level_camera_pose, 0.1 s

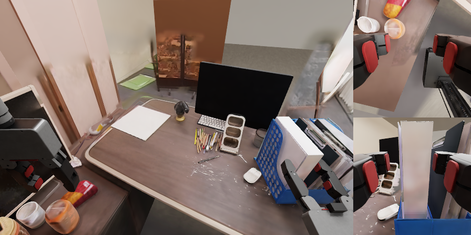R 500 560 424, 1 -14 99, 100 0 -1, 106. L -436 548 331, -1 100 2, 100 1 -2, 106. Base. Camera 810, 0 60 80, 100 1 0
R625640356501486599600500499106 L391637333499600502600501498106 B500500500

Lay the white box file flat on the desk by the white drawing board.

R625640360
